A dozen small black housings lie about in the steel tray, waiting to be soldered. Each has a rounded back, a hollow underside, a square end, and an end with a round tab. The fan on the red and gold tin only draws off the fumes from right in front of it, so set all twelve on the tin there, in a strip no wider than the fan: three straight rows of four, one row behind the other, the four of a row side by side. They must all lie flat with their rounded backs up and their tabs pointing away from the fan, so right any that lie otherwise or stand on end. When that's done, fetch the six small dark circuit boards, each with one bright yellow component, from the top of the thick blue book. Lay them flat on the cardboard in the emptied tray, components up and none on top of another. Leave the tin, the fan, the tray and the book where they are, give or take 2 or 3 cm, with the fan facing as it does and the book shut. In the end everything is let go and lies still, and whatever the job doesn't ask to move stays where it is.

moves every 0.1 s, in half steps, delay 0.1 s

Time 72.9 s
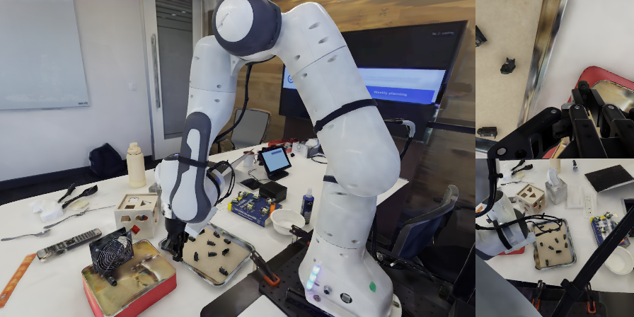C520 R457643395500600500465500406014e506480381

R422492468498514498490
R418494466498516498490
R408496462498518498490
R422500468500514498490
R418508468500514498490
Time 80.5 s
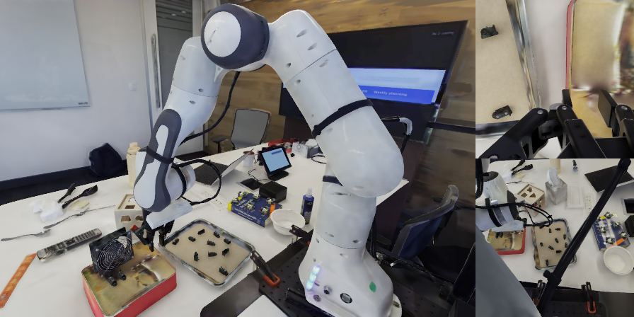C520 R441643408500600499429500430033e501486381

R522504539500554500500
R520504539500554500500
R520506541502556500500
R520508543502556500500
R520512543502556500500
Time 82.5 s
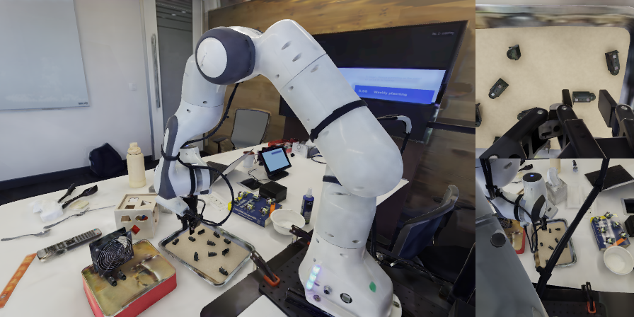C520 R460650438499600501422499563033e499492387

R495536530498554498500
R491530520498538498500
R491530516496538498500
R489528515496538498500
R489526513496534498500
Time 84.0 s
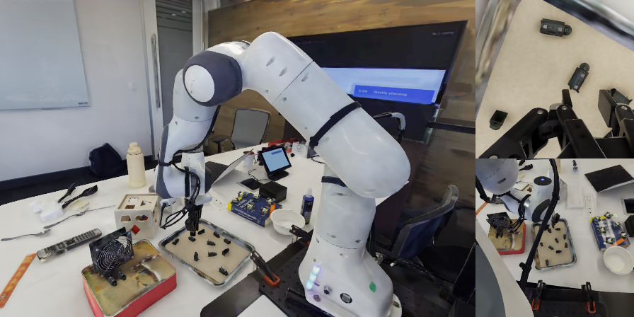C520 R464656444499600501534499594033e493500382

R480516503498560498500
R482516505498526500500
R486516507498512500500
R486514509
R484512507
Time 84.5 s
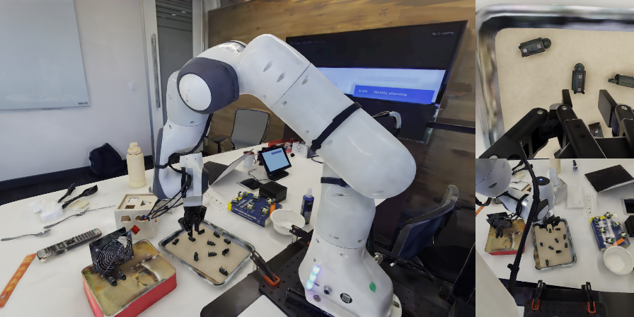C520 R463657444500600502557499582033e490502379

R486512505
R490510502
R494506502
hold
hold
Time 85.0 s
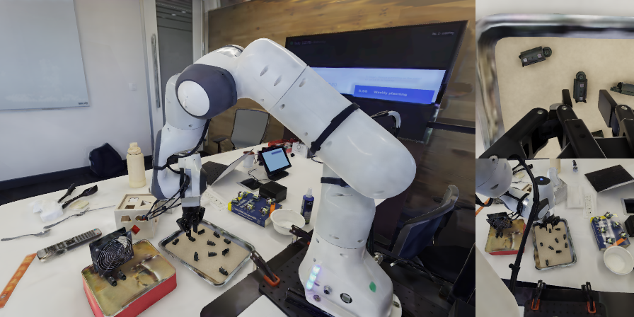C520 R461659445500600501558499582033e490504379

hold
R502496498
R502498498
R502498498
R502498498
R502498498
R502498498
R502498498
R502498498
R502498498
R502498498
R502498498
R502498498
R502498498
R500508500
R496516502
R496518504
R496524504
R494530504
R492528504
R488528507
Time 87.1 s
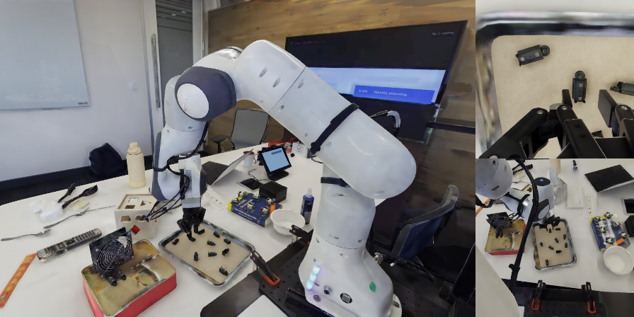C520 R462660445501600501558499582033e489505379

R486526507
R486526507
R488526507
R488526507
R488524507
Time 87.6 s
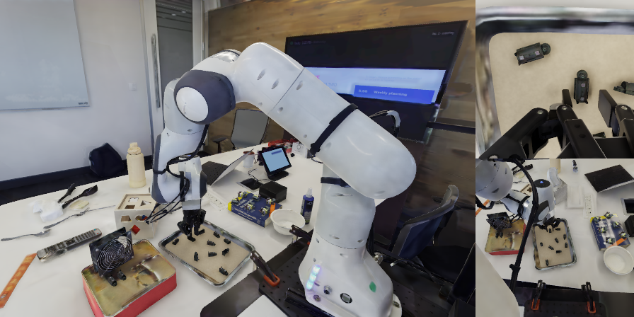C520 R462662444501600500558499581033e489507379

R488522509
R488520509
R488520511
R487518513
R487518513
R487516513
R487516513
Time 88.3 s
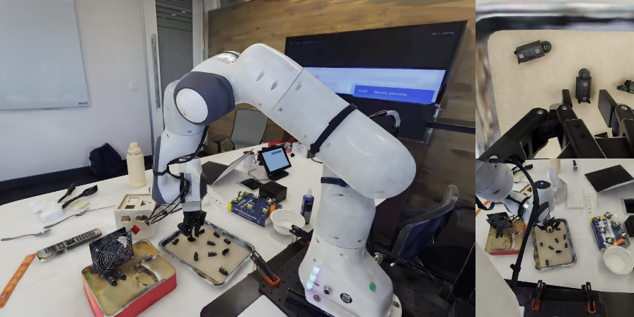C520 R462663444501600500558500581033e488508379

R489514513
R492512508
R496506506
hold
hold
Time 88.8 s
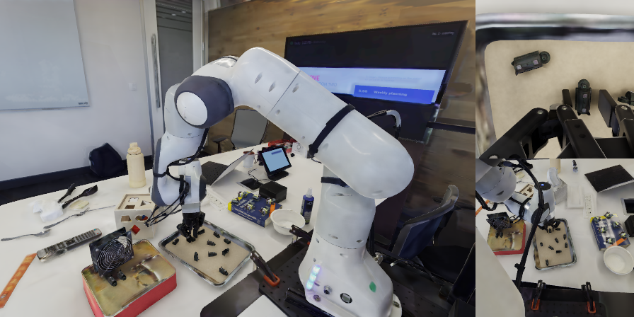C520 R461665445500600501558499582033e488509381

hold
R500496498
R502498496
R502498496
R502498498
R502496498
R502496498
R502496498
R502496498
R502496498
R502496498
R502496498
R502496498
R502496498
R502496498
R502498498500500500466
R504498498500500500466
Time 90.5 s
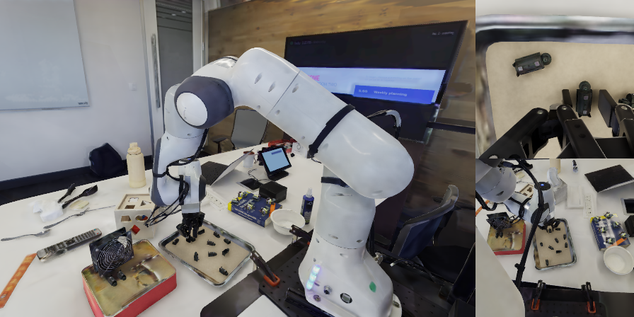C520 R461665445500600501557500582030e488510381

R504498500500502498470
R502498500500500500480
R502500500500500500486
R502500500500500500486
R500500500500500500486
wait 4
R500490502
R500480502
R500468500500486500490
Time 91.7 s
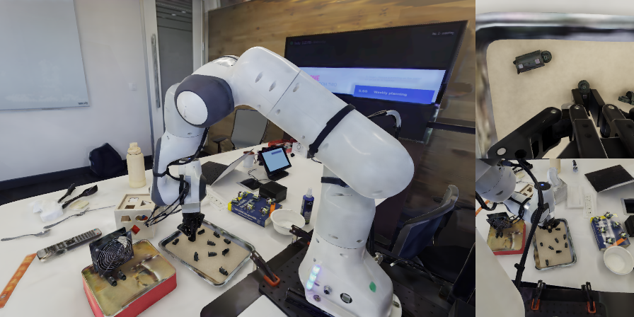C520 R461664445500600501558500582014e489508381

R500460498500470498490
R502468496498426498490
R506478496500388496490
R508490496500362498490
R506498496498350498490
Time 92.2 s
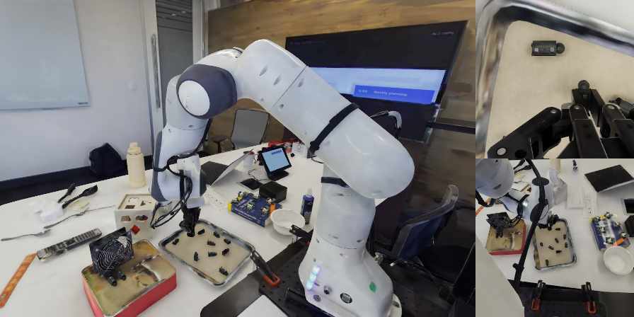C520 R460659445500600502514498599014e491504382

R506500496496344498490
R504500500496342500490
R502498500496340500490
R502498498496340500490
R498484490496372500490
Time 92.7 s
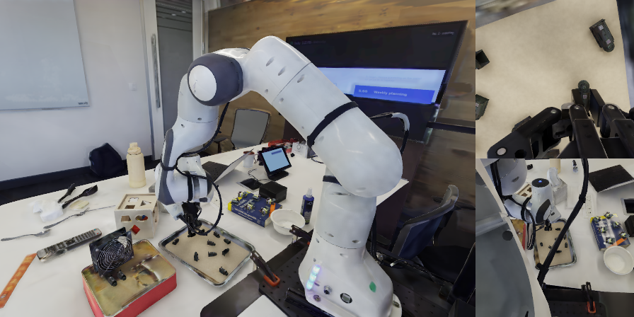C520 R461660445500600501424499564014e496501390

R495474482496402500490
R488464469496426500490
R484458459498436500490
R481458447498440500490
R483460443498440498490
